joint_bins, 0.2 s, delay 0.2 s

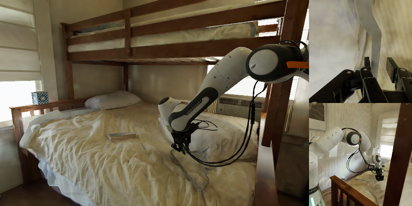R joints -7 46 4 -88 -34 121 33, 649 -140 141, -17 -42 -89, 21 87 -45, 30. Camera 185 584 594, 70 -69 -20, -70 -72 3

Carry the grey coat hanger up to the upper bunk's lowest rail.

127 128 129 128 127 128 128 88
